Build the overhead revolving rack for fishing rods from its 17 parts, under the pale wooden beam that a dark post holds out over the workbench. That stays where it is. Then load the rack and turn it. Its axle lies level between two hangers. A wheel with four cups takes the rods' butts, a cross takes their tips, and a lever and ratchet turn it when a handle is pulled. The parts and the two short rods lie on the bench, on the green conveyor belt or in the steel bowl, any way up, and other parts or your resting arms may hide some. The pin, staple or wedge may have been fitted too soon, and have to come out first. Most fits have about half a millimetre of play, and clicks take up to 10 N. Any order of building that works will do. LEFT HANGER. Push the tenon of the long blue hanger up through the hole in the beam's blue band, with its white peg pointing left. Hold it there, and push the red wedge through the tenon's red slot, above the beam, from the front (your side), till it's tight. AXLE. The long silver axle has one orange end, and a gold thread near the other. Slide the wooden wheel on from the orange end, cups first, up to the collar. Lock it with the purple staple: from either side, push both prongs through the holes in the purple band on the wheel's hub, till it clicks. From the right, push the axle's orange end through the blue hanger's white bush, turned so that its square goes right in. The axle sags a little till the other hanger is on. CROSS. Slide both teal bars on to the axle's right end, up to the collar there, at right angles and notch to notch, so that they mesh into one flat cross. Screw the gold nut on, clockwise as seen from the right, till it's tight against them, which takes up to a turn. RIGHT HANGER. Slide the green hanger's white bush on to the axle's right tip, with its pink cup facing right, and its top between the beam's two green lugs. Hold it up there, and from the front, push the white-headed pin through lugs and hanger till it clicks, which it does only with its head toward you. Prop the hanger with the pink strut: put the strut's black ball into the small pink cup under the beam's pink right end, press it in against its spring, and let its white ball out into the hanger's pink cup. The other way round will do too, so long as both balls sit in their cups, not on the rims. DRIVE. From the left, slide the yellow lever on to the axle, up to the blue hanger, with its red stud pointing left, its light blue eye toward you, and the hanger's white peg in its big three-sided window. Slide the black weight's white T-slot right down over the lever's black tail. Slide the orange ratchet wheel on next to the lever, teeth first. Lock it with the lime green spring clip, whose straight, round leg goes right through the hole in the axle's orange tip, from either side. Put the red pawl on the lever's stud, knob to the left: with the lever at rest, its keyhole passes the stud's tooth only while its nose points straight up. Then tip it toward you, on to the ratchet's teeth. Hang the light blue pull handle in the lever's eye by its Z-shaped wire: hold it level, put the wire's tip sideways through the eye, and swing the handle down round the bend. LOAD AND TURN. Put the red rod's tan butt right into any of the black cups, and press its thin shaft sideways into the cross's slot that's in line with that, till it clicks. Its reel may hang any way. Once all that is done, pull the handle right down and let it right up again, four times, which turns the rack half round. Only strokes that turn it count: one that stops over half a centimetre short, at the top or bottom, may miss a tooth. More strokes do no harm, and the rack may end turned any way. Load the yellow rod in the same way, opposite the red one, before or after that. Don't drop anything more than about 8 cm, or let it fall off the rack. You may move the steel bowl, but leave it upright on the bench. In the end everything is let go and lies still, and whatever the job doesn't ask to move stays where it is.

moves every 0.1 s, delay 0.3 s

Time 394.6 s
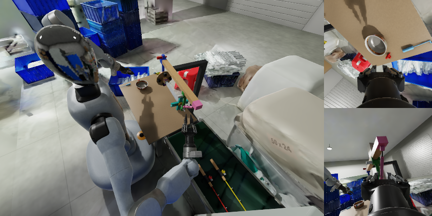C549 R541660372502463593596526508028e479646248 L430690521551571548414544527023e354561454

L503513507506505504500
L502509504504503503500e511504512
L503509503504503503500e511504512
L504511506506504504500
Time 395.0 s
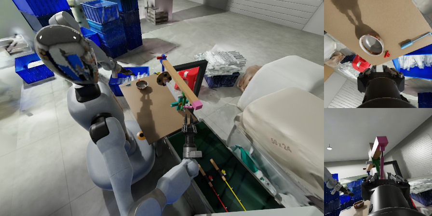C549 R541660372502463593596526508028e479646248 L431695525551569552414535538023e357563461

L504513507506505504500
L504512506506505504500
L502509504504503503500
L503508503503503503500e498510510
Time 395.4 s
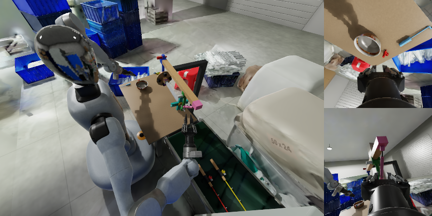C549 R541660372502463593596526508028e479646248 L432699527550567555415527544023e362566466

L503508505504503503500e496511510
L504507506504503502500
L504507505504503503500
L503507505504503503500
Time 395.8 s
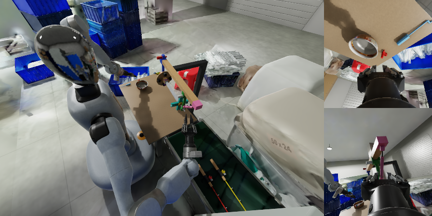C549 R541660372502463593596526508028e479646248 L432703529549566556416520550023e364569471

L504506503503503502500e491512507
L502506503502502502500e486513506
L503503503
L502503503502501501500
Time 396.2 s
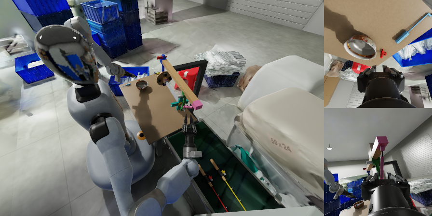C549 R541660372502463593596526508028e479646248 L434706531549565558418513555023e365572475

L502503502503502502500
L502504502502501502500e488511504
L502504502502501501500e483513504
L503503503502501500500
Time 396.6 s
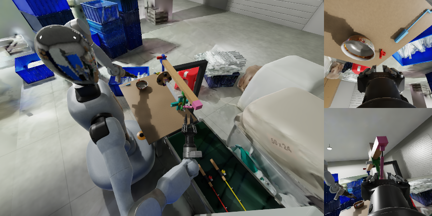C549 R541660372502463593596526508028e479646248 L434707533549564559418509557023e362576477

L501504503502501501500
L502504503502502502500
L502504502502502502500e489511503
L502504503e486513503
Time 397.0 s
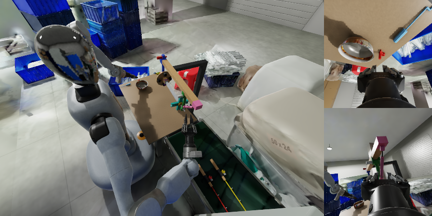C549 R541660372502463593596526508028e479646248 L434709534548563561419506558023e359579478

L502503503502501500500
L502502503
L501502500
Le494504500
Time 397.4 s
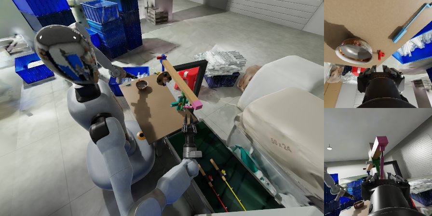C549 R541660372502463593596526508028e479646248 L435710535548563561420502560023e357582479

Le494504500
hold
hold
hold
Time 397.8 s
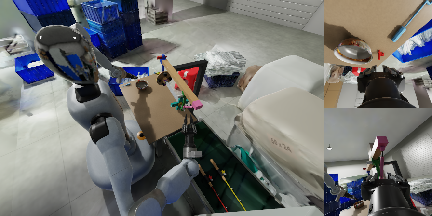C549 R541660372502463593596526508028e479646248 L435711535548562562421501561023e356584480

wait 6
L502506502500500501500
L503511504
L504511505
L504512505500499501500
L504512505e491521507
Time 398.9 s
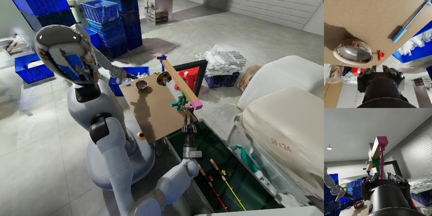C549 R541660372502463593596526508028e479646248 L435712536548563562421501561023e355586481

L505510504e490520506
L503507505
L502505504
L502504503
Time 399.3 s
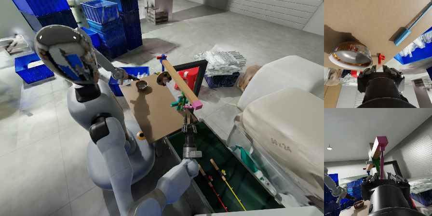C549 R541660372502463593596526508028e479646248 L437717537547563562420500561023e354592484

L502505503
L502505503
L501505503
L501503502
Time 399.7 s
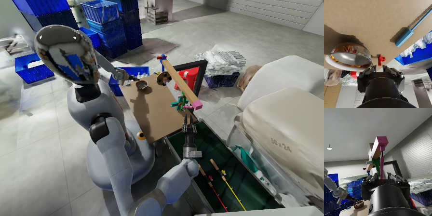C549 R541660372502463593596526508028e479646248 L438720538547563562420500560023e352596485

Le496504500
L500499501500500500476e496503499
L500499501500499500476
L500499501500500500486
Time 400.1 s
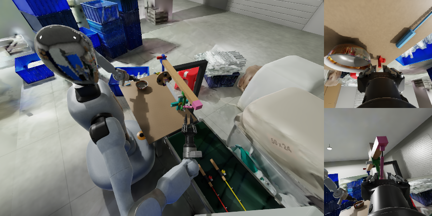C549 R541660372502463593596526508028e479646248 L438721539547563562420500560023e352599486

L501500500500500499489
L499500501500500500489
L499500501500500500489
L500495500
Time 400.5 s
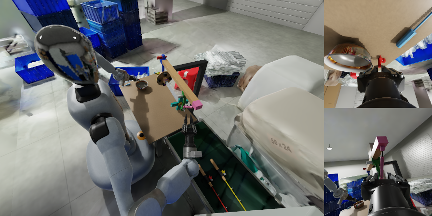C549 R541660372502463593596526508028e479646248 L439721539547563562420500560012e351599486

L499490500
L501474500
L501461500
L502472500
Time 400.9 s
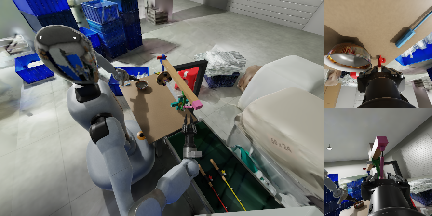C549 R541660372502463593596526508028e479646248 L438720539547563562420500560012e351597485

L501491499
L500501497
hold
hold
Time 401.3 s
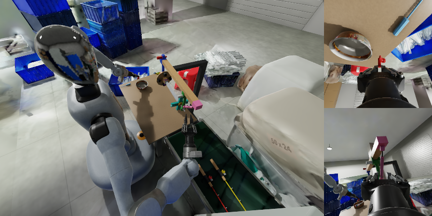C549 R541660372502463593596526508028e479646248 L438710540547563562420500560012e351588481

hold
hold
L510490509493496501490
L519479517487492501490
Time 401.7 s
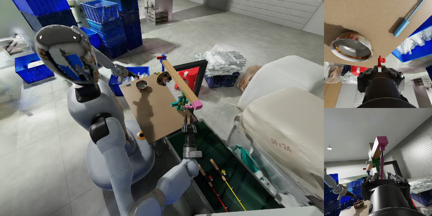C549 R541660372502463593596526508028e479646248 L438710539547563562420500560012e351588480

L533464519487491498490
L534468511486490498490
L537472501485491497490
L537475496485492497490e509510511
L528481497489495497490e511504508
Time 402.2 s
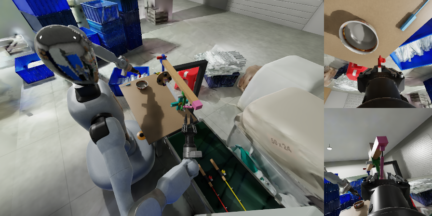C549 R541660372502463593596526508028e479646248 L445704542538576553413510549012e350588480

L519487499493497498490
L512493498494496499490
L513492497494497499490
L513492497493497499490
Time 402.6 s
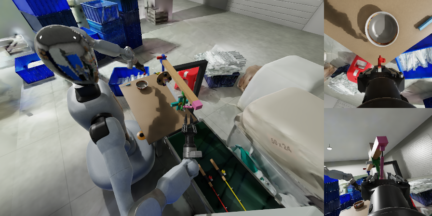C549 R541660372502463593596526508028e479646248 L457696540536584541410521537012e352592483

L509494500496498499490
L509494500497498499490
L510495497494497499490
L512492497494497499490
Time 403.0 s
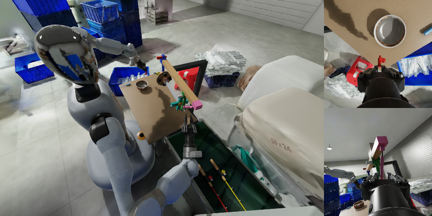C549 R541660372502463593596526508028e479646248 L461693538536587534408526531012e355592485

L512491498494497499490
L512492497494497499490
L508494500497498499490
L508495499496498499490
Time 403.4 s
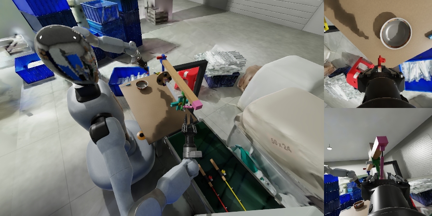C549 R541660372502463593596526508028e479646248 L465691536536589528408530525012e358592486

L510494497494498499490
L512492498494497499490
L512492498494497499490
L512493497494497499490
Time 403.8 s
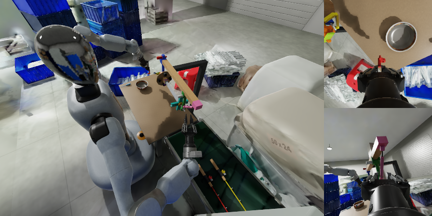C549 R541660372502463593596526508028e479646248 L469689534537590522408533519012e361591486

L508495499496498500490
L508495499496498500490
L510494498495498499490
L512492497494498499490
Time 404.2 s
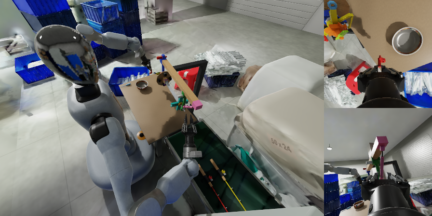C549 R541660372502463593596526508028e479646248 L474686533537592515407536512012e366589487

L512492497494497499490
L513492498494497499490
L508495499496498499490
L508495500496498499490
